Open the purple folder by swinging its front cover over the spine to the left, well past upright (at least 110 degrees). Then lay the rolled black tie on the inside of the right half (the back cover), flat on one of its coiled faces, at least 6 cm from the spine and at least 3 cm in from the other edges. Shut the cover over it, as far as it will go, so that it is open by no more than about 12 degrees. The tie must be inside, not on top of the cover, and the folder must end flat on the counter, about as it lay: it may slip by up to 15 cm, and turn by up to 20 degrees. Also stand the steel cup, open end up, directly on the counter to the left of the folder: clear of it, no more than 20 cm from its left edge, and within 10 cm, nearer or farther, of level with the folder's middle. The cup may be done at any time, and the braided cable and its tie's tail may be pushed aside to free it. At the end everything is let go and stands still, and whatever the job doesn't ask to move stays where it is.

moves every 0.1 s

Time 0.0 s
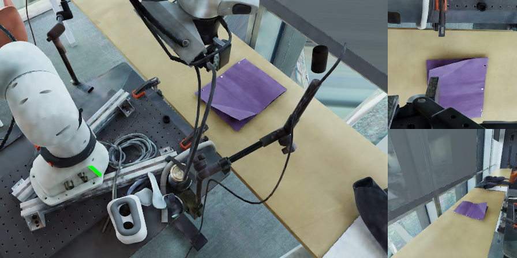C559 R501622370491598520431479569088e393550319

R500514496494500505482
R499528493488500509482
R499541489483500514485
R500547487479500516500
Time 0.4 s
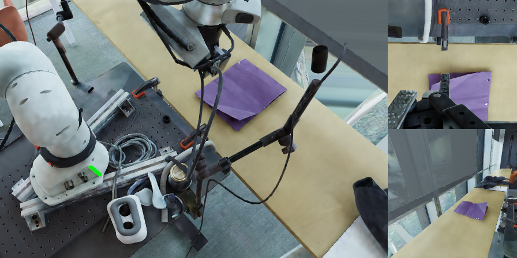C559 R500629369484598512432480571070e398547323

R501548486478500517500
R502545486477500518500
R503542485477500518500
R504540485476500517500
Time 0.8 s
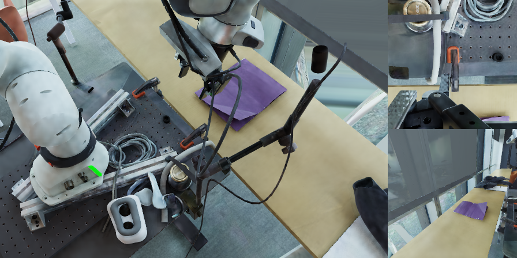C559 R499645366468594493435483574070e413542333

R505539485476500517500
R506539486476500517500
R506539486476500517500
R507539486476500517500
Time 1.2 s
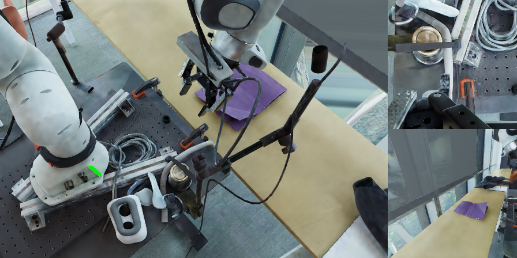C559 R498658362453585475437488577070e431541346

R507540486476500517500
R508540486476500518500
R508540485476500517500
R510541483477500516500
